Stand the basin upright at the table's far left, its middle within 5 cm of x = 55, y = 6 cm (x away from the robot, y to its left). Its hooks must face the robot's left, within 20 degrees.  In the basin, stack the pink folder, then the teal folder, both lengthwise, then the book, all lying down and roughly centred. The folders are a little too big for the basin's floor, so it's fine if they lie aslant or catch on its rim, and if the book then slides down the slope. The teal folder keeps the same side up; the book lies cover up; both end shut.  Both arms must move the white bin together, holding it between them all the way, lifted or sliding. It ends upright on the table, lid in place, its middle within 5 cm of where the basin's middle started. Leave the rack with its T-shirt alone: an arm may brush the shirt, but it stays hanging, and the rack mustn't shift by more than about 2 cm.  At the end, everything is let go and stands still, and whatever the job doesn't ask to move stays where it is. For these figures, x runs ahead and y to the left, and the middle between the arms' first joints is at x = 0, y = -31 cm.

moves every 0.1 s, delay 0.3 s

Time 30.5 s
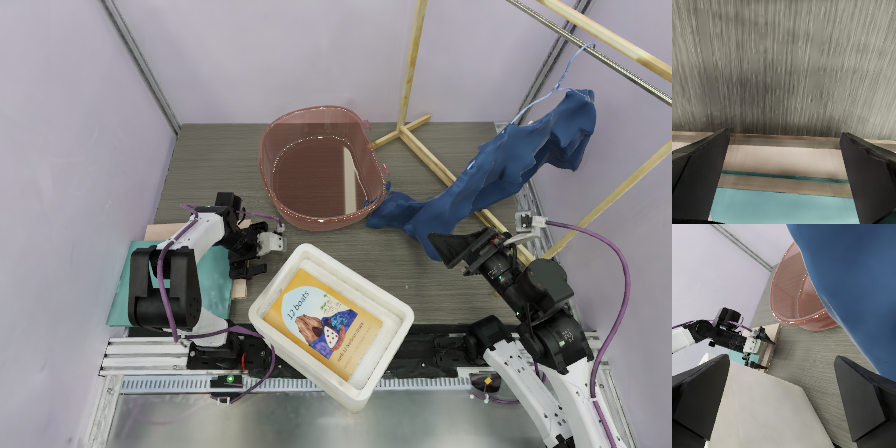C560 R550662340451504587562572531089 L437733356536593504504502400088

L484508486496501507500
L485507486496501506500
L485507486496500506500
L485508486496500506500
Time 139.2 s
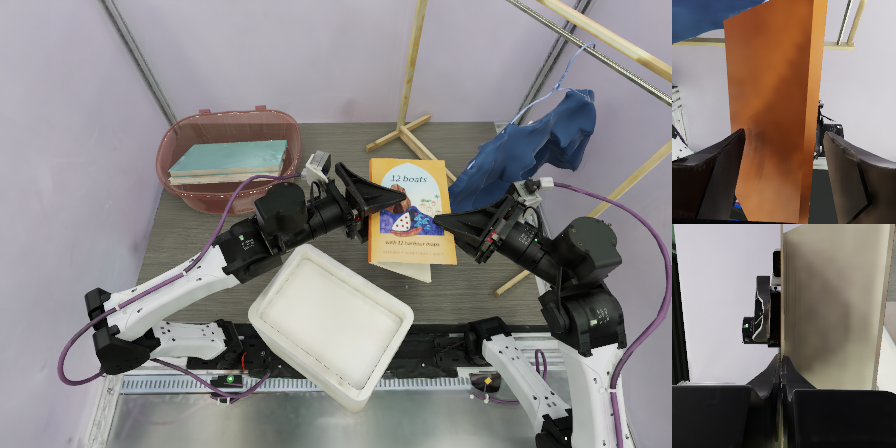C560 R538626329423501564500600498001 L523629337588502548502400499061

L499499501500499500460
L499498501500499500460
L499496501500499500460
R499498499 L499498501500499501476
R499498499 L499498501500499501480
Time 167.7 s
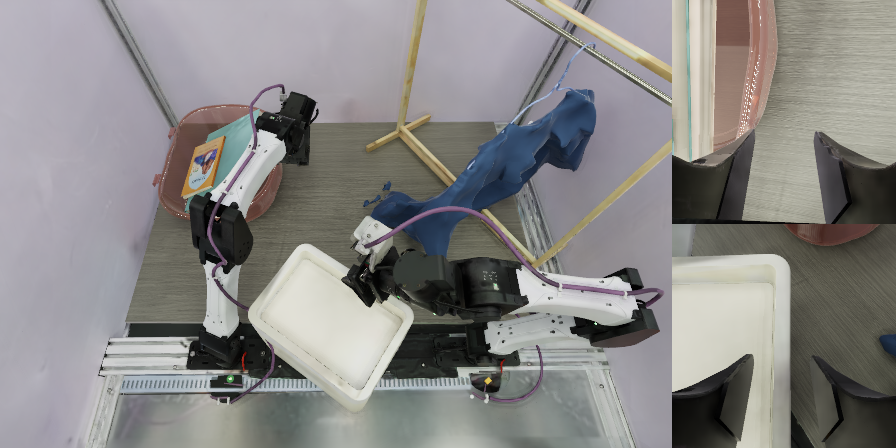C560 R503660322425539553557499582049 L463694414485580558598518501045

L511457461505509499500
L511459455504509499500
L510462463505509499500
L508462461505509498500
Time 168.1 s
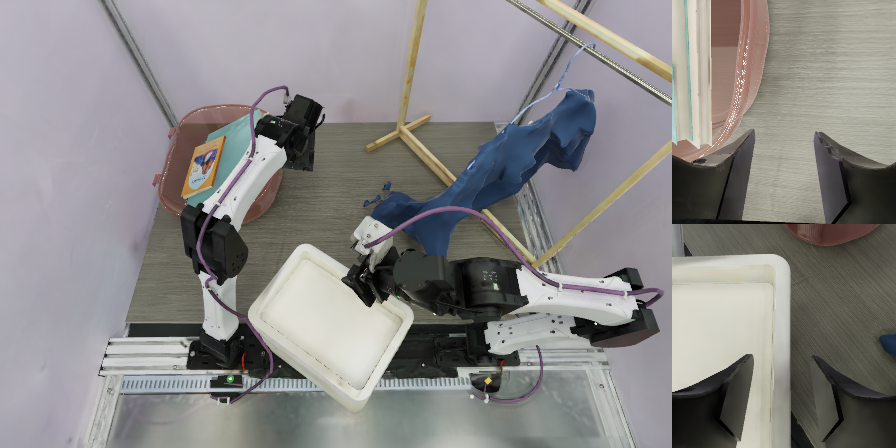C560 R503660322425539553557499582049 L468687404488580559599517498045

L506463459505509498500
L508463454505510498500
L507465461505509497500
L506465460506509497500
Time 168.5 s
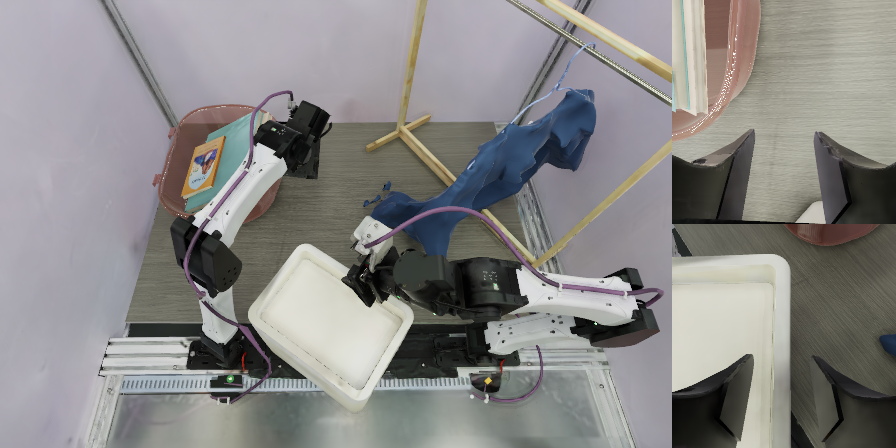C560 R503660322425539553557499582049 L471681394490579560599516495045

L504467459505509497500
L506469453505510497500
L505471460505510497500
L503471459506509496500
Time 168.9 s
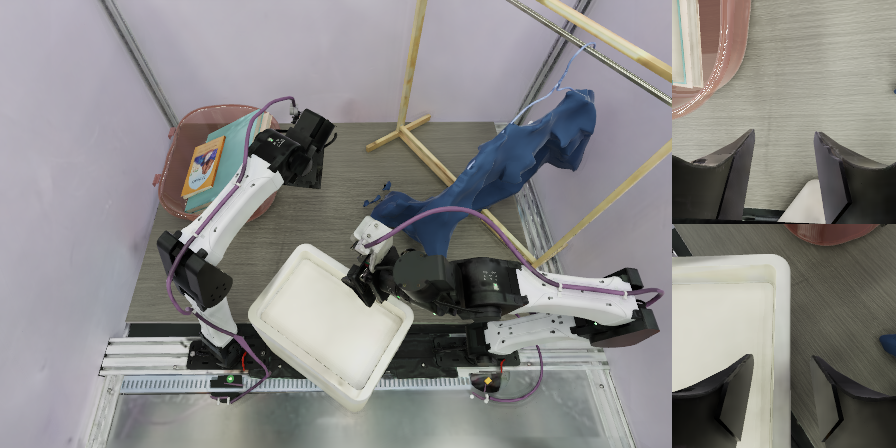C560 R503660322425539553557499582049 L475675384494578562599514492045

L502471459506509496500
L503472453505510495500
L502474461505509496500
L499475460505509495500
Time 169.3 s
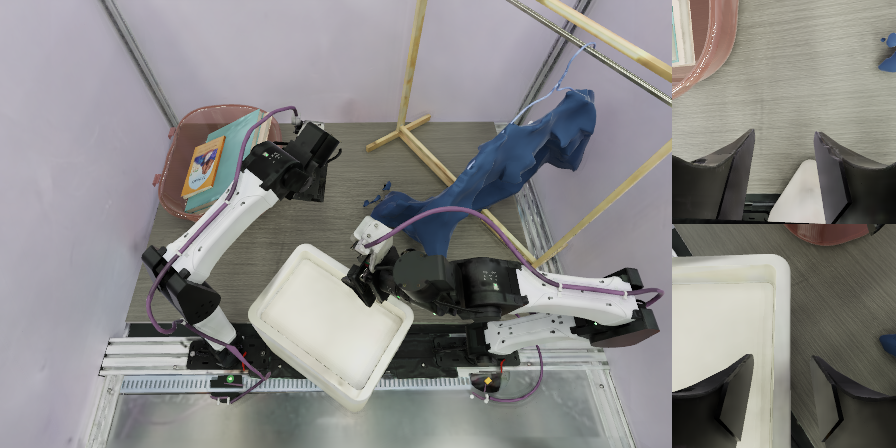C560 R503660322425539553557499582049 L478670373500577564599511488045

L498477458505509495500
L500478452505511495500
L498478460505510496500
L495478461505510495500
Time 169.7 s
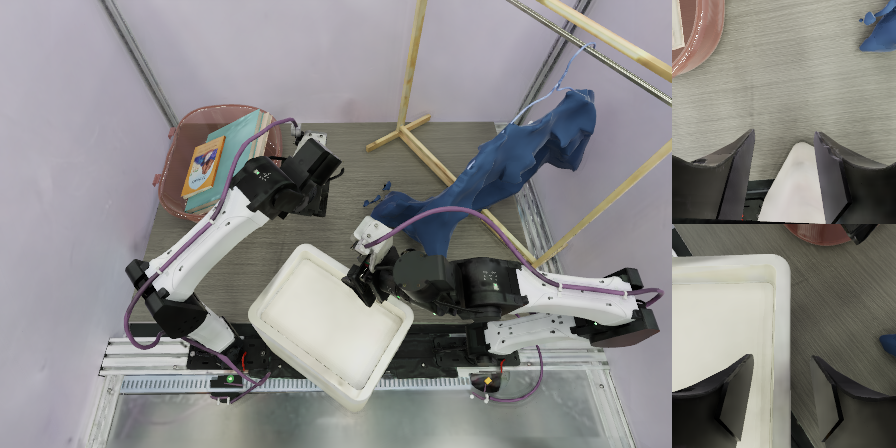C560 R503660322425539553557499582049 L481666362506575566598507483045

L493481460505510495500
L494482453505512494500
L493483461504510495500
L491483462504510494500
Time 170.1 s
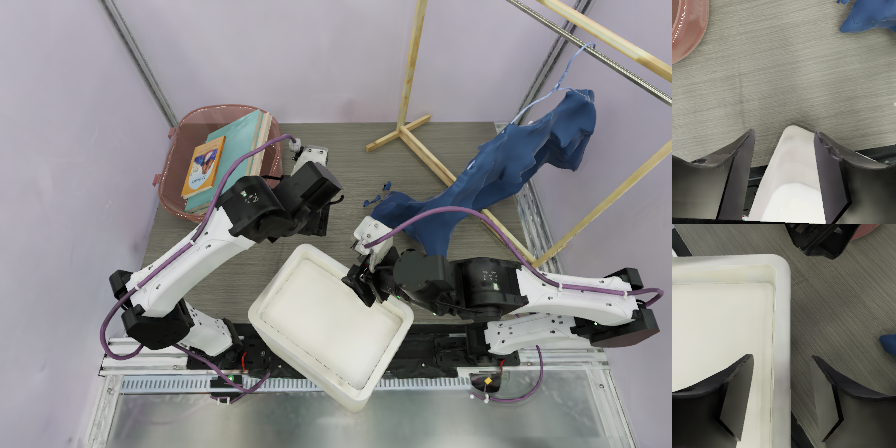C560 R503660322425539553557499582049 L483662350514573567597503477045

L490485462504510494500
L491485454505513493500
L489486463504511494500
L488486465505511493500
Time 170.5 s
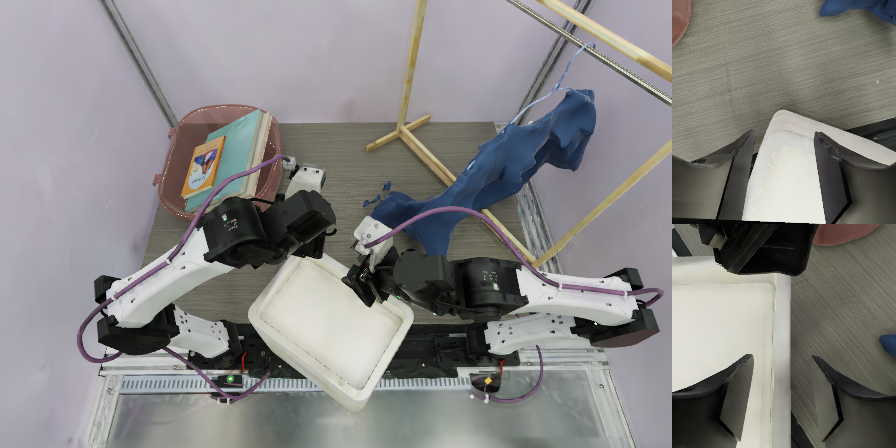C560 R503660322425539553557499582049 L483659339522571567596498471045

L490488465505511493500
L493490458506514493500
L492491468505511494500
L497491473505508494500
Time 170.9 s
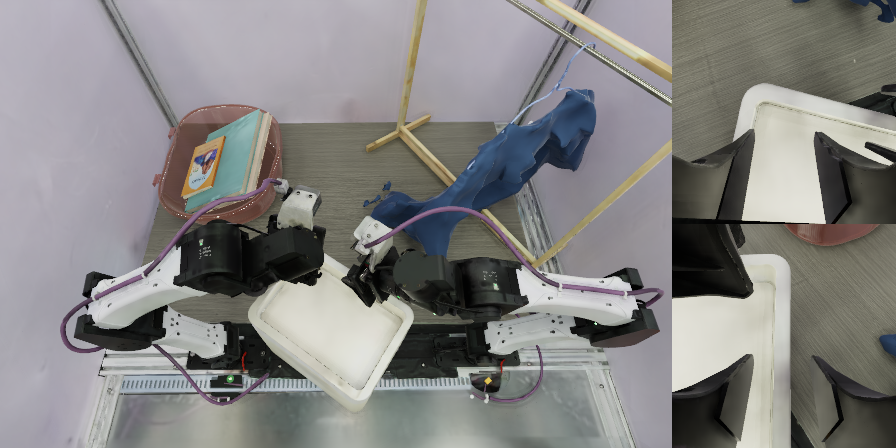C560 R503660322425539553557499582049 L484656325535567566591492460045

L503491474506507493500
L510491467507509492500
L508492475506507494500
L513492482506504494500
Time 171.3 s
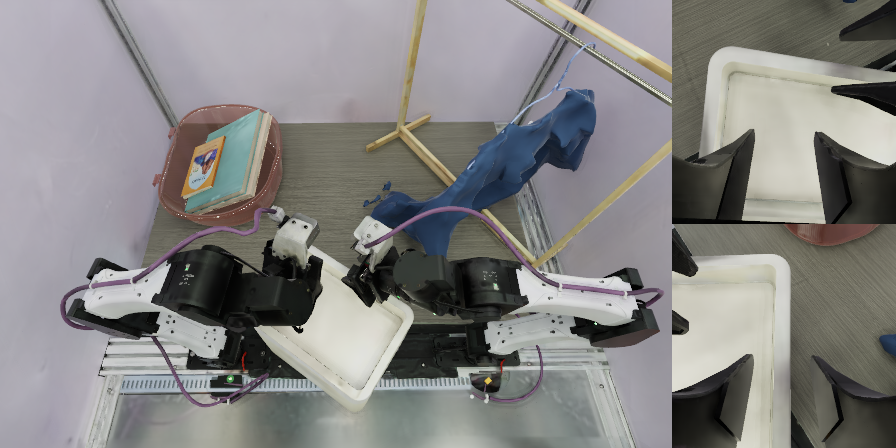C560 R503660322425539553557499582049 L485654312547562563585487450045

L517491484507502494500
L524490479507503494500
L529491475507503494500
L531492478507501494500
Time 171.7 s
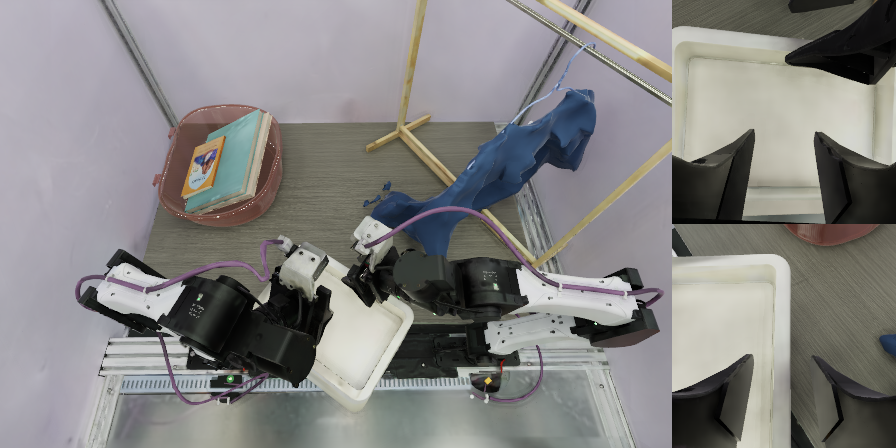C560 R503660322425539553557499582049 L491655302554557562581485444045

L521491487505501494500
L522491487505501494500
L524492486505501493500
L527494483505501493500
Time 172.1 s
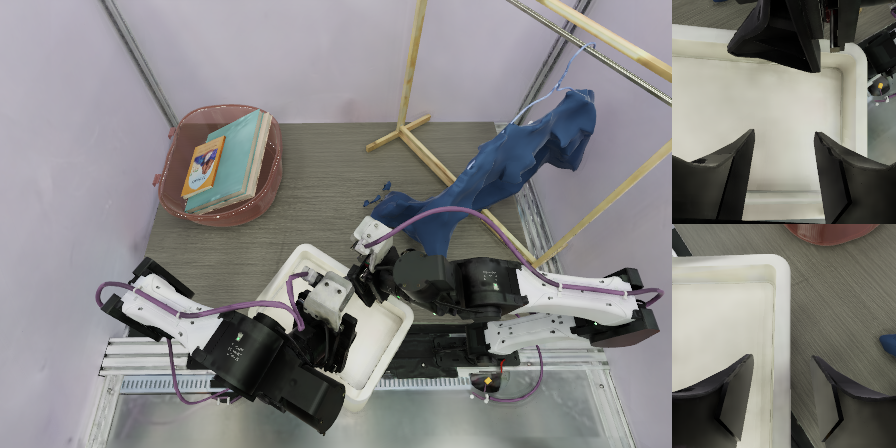C560 R503660322425539553557499582049 L501657293555552566581486443045

L528498483505501495500
L523496487504501495500
L513490493503502495500
L509487495503502495500
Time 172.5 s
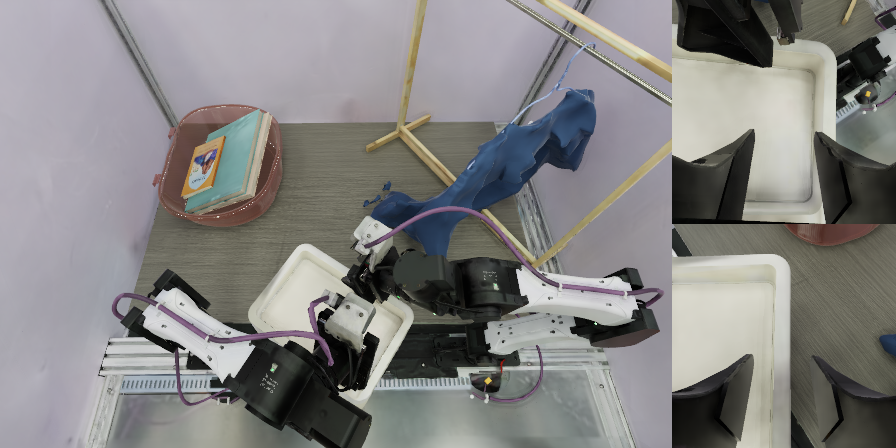C560 R503660322425539553557499582049 L508659289555548568582486444045

L506487495503502496500
L507489495503502497500
L506492495503503499500
L504491496503503499500
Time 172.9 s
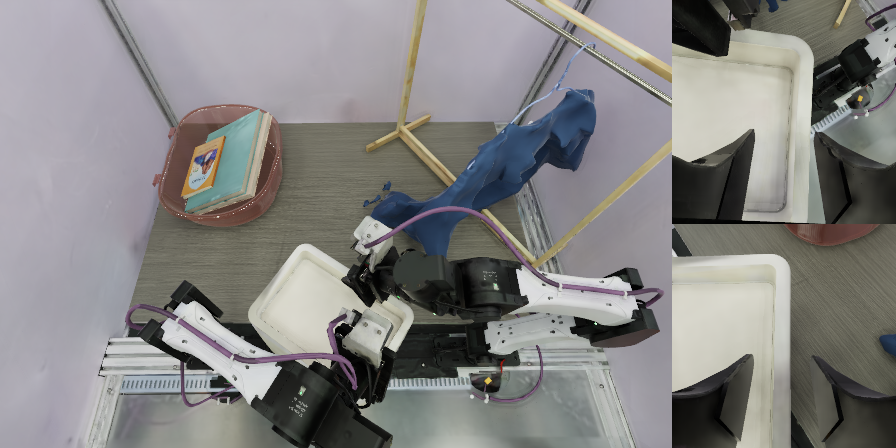C560 R503660322425539553557499582049 L516662285555544571582485445045

L504489497503503498500
L505489496503503498500
L505490496503503498500
L502488497502503499500
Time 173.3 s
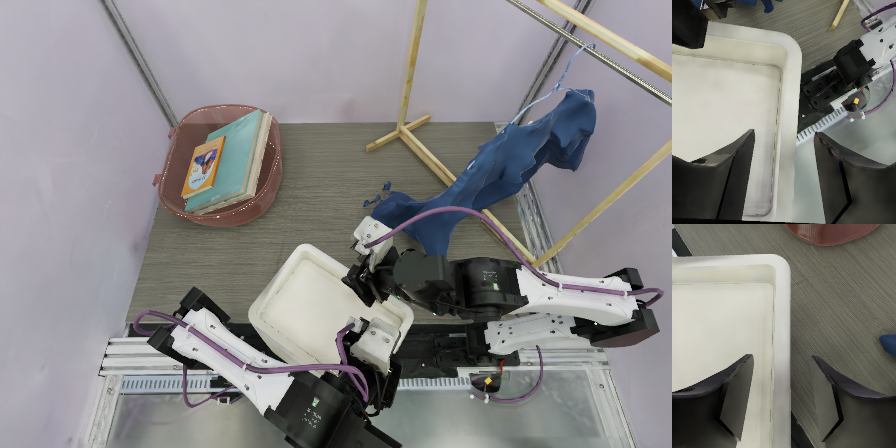C560 R503660322425539553557499582049 L518664284555543572583485446045

L500487498502504499500
L497485500502504499500
L496485500502504499500
L495485501502504500500
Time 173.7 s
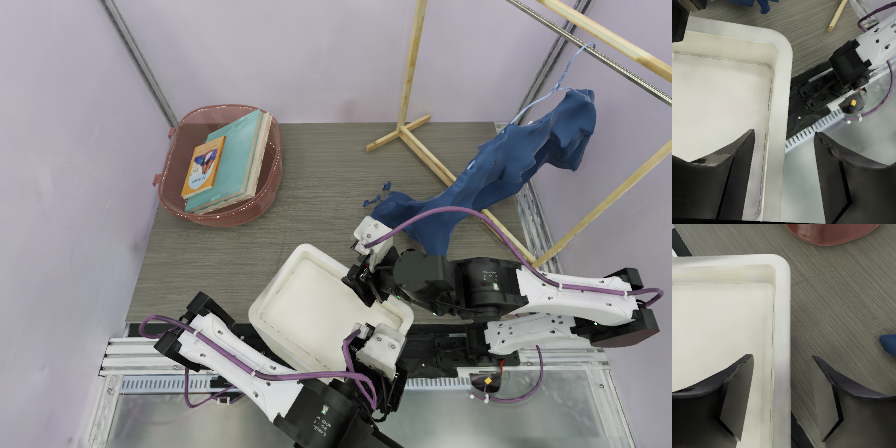C560 R503660322425539553557499582049 L521665282555542573583485446045

L495486501502504500500
L495486501502503500500
L495487502502503500500
L495488503
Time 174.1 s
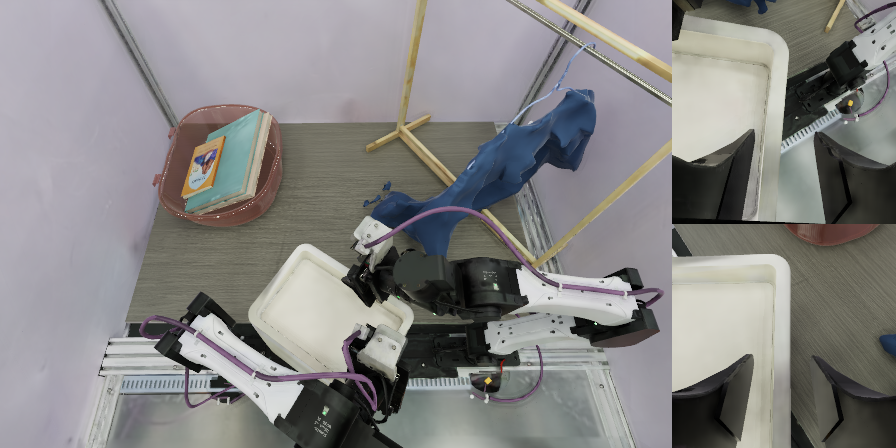C560 R503660322425539553557499582049 L521665282555541572583484446045

L496492504
L498497502
hold
L502504499
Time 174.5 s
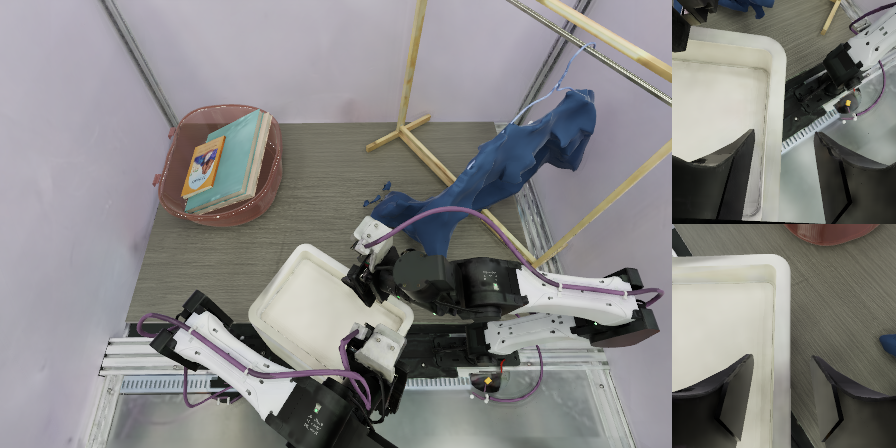C560 R503660322425539553557499582049 L520662282557540571581484444045

L502504499
L502504499
L502504499
L502504499
L502504499
L502504499
L501503499
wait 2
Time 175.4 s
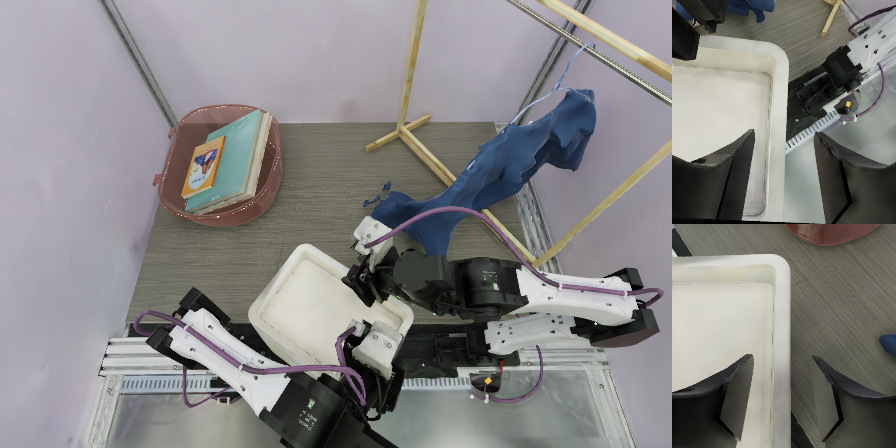C560 R503660322425539553557499582049 L520661282558540571581485443045

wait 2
R500507500 L500507502
R500515500 L499514503500500501500
R500520500 L499520503
R501522500 L498520503501500502500
R500511500 L498509502
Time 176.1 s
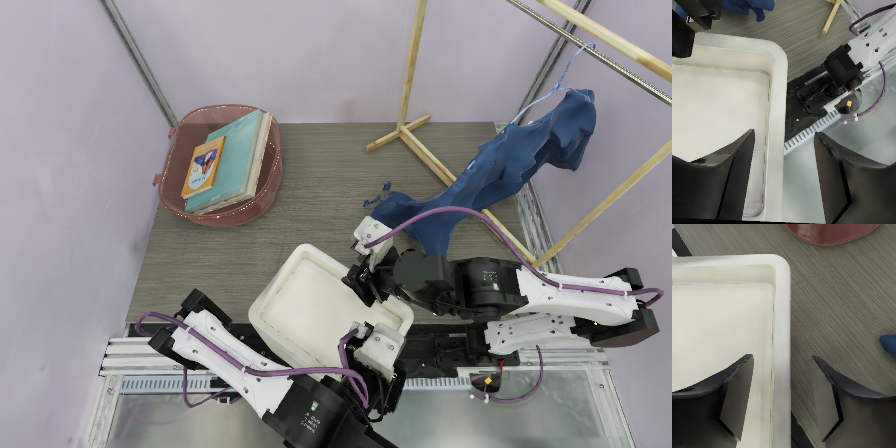C560 R503660322425539553557499582049 L520662282557540572581485443045

R499507500500500503500 L498505503
R498506500500499503500 L497506503
R499509500 L496508504
R499508500 L496505503
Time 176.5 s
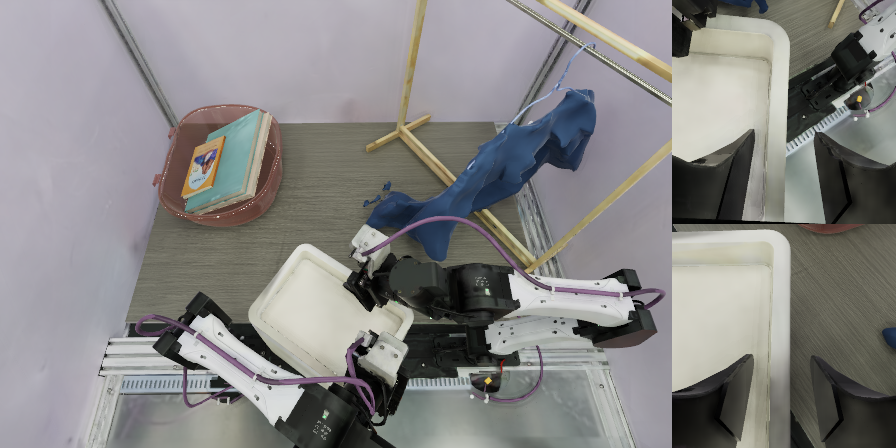C560 R503666322426541553557497582049 L521668282556540572581489443045

R499507500 L496503503
R499507500 L496504503499500500500
R499509500 L496506504
R499509500 L496506504
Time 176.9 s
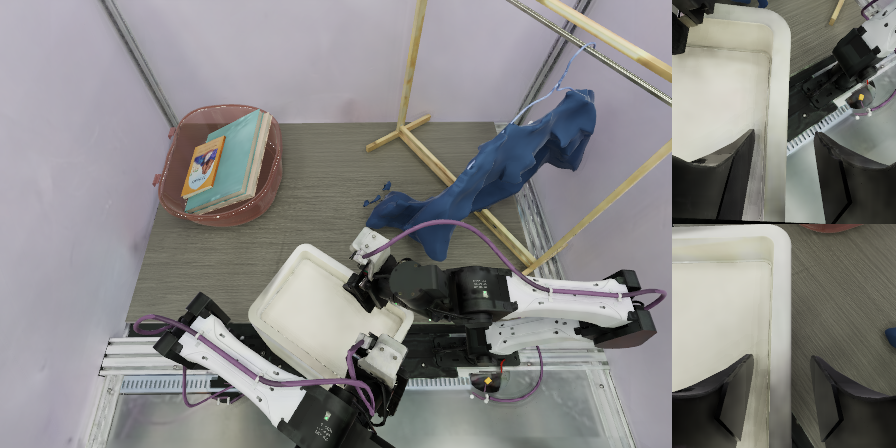C560 R503668322425541553557498582049 L521671281556540572581489443045

R499506500 L496505503
R499503500 L496502503
L496502503
L495502503
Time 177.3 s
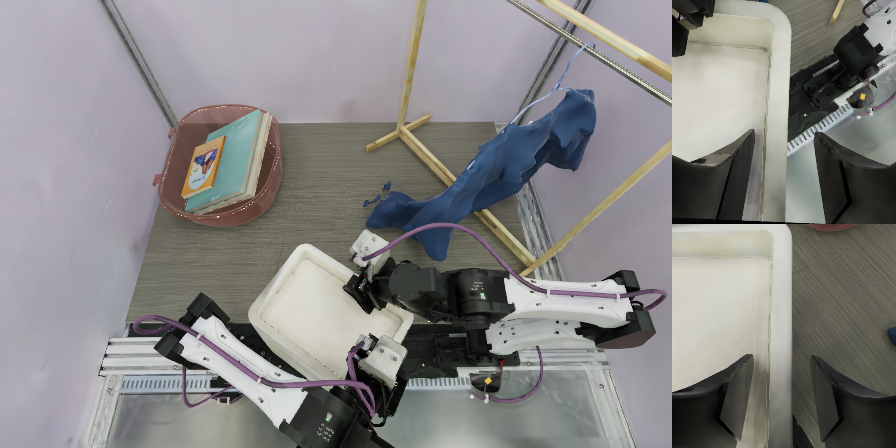C560 R503671322425541553557498582049 L521673282556540572581489443045

L495502503
R500502500 L495502503
L496502503
L497503502
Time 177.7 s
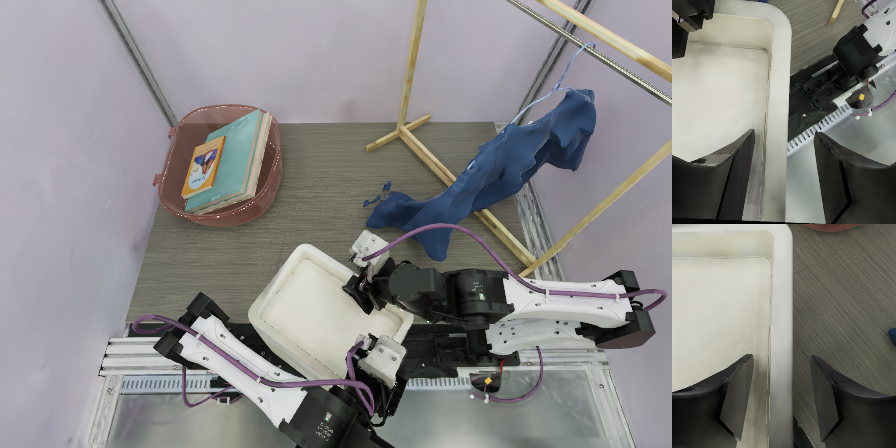C560 R503671322425540553557498582049 L521673282556540572581489443045

L498502501
L499502501
L499503501
L499503501
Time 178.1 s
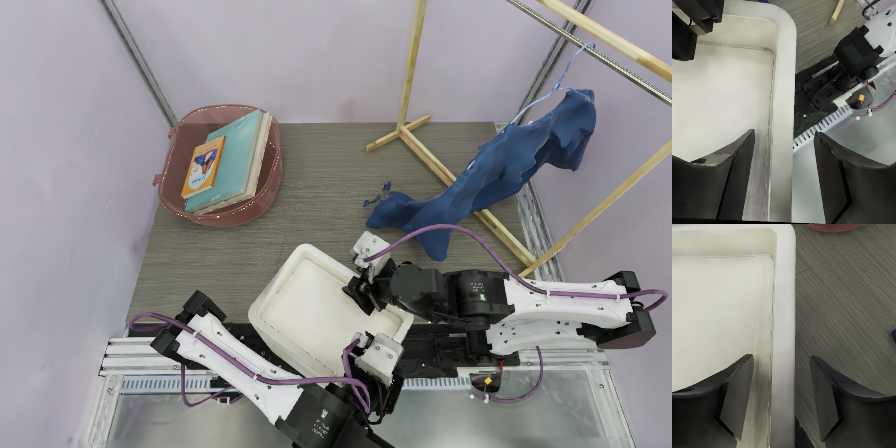C560 R503671321424540552556499583049 L520673282557540572581488443045

L499502500
L499502500
L500502499
L500502499
